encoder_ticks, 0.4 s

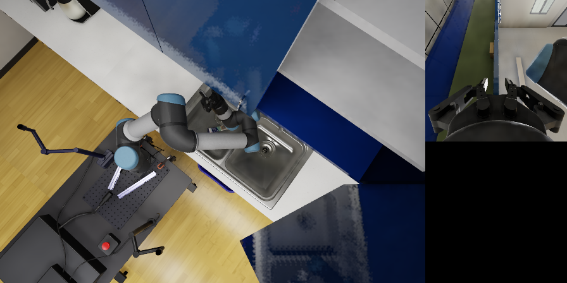R joints -226 -46 75 -326 -66 -38, 479 -157 504, 0 58 81, -100 0 0, 45. Camera 172 -429 1480, 14 11 -98, 61 -79 0
-521,1522,2900,-1656,1298,1613,45

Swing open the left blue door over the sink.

-520,1477,2861,-1576,1299,1612,26
